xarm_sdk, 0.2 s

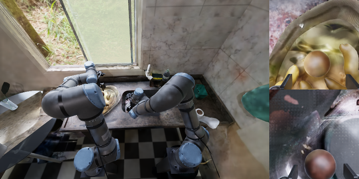R 476 42 43, 0 26 -97, 70 -69 -18, 79. L 597 350 236, 0 0 -100, -26 -97 0, 88. Camera -100 15 1060, 64 -2 -77, -3 -100 -1
right.set_servo_cartesian([476.3, 42.5, 43.2, -169.3, -10.3, 43.8])
right.set_gripper_position(764)
left.set_servo_cartesian([596.7, 349.7, 236.4, 180.0, 0.1, -14.9])
left.set_gripper_position(850)

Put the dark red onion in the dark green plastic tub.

right.set_servo_cartesian([476.2, 46.2, 29.4, -169.3, -10.3, 43.8])
right.set_gripper_position(760)
